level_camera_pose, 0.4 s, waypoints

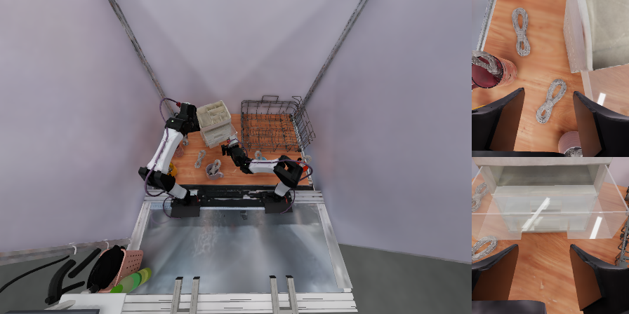R -47 755 496, -45 9 89, 89 0 45, 62. L -264 645 537, -24 67 71, 96 5 27, 59. Camera 936, 2 88 47, 100 -2 0
R488689374455509589589500545062 L434661384476567571596505527059

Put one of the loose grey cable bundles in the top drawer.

R488690374455510589589500545061 L434688373503578562600496500066
